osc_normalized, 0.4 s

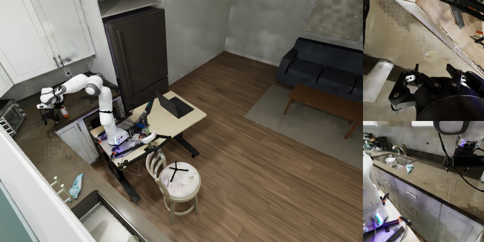R 427 -262 221, 35 30 -89, -70 71 -4, 88. Camera 423 1527 1480, -49 -55 -67, -74 67 0

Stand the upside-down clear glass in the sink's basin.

[0.003, -0.001, -0.002, -0.003, -0.005, 0.006, -1.00]
